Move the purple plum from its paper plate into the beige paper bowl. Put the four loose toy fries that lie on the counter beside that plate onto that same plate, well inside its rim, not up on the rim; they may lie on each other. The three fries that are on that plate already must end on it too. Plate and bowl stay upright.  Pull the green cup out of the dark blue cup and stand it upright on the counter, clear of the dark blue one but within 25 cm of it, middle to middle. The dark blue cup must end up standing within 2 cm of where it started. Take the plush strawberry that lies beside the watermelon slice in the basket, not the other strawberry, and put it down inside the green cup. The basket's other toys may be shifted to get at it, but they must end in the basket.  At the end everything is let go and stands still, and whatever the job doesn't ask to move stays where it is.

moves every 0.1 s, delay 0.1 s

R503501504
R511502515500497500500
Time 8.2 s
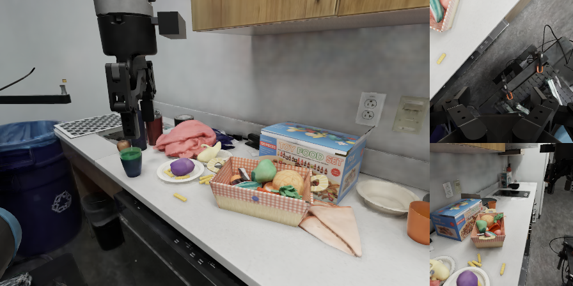C522 R470528341500600499502499400085

R521506532500493500500
R530512551500489500500
R534521570500487500500
R533531588500485500500
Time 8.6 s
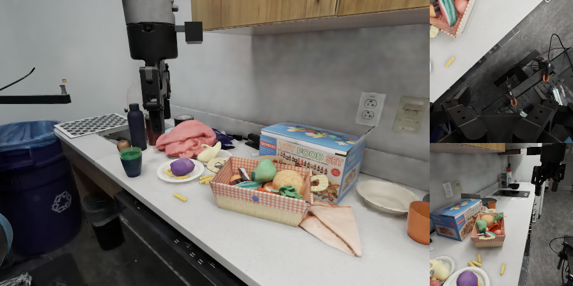C522 R477531353500600499511499401085

R526542604500484501500
R515554615500483501500
R501565620500483501500
R485574619500483500500
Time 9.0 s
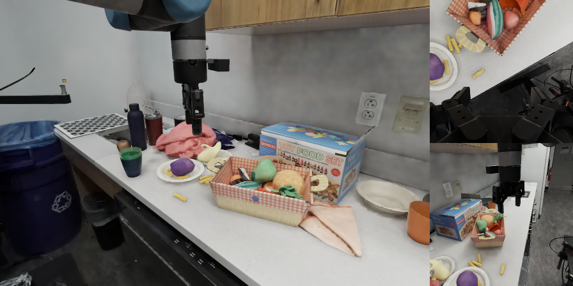C522 R486549396500600500533500406085

R472577612500484500500
R463576599500485500500
R461569581500488500500
R464557560500491501500
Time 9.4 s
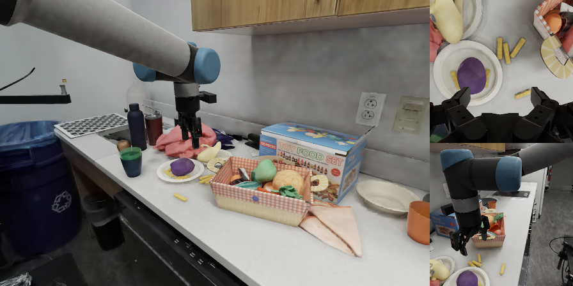C522 R476573429500600500549500413085

R475537536500494501500
R487517515500497501500
R496505503
R499502500
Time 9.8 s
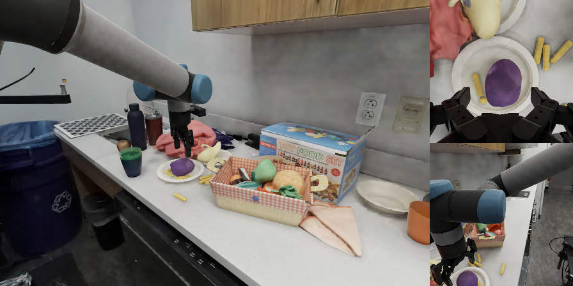C522 R468585442500600500555500416085

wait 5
R499515498499501500500
R498540495499504500500
R497551492499505500500
R498534494500503500500
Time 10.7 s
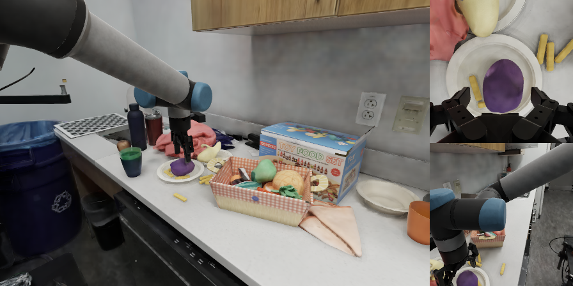C522 R468593441500600500553500415085

R500511497
hold
hold
hold
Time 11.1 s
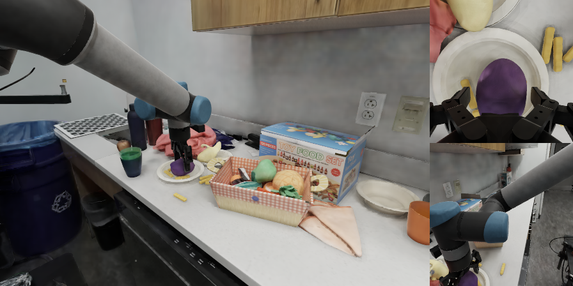C522 R467598440500600500552500414085

R500500499500500500460
R500500499500500500460
R500499500500500500460
R501499500500500500460
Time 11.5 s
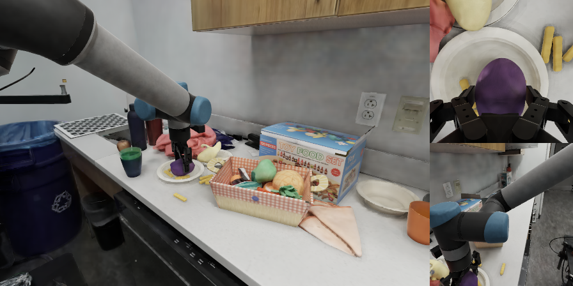C522 R467599440499600500551500414054

R500499500500500500460
R500499500500500500460
R503477496500500500460
R507454492
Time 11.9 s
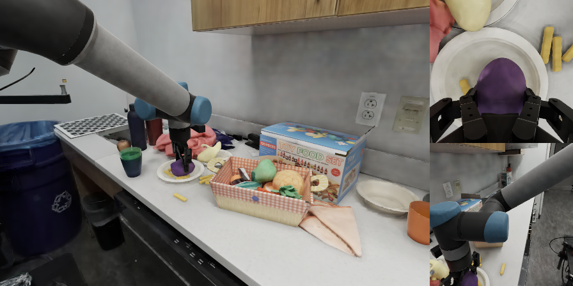C522 R467598440499600500551500414054

R516441481
R522446473
R527450467
R527450466
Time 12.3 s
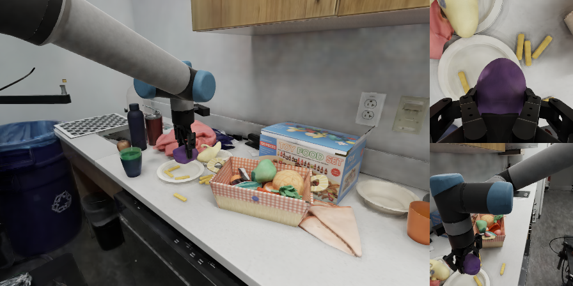C522 R474578431499600500551500414054

R528451466
R528451466
R518468478
R508484490
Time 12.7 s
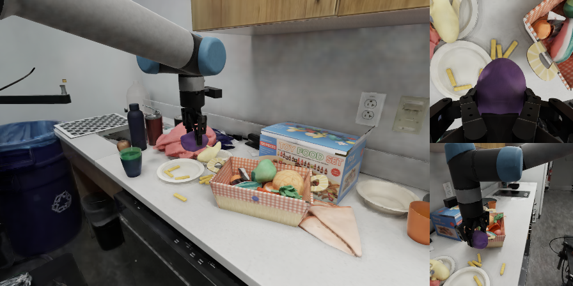C522 R484562420499600500551500414054

R501498500
R501498501
hold
hold
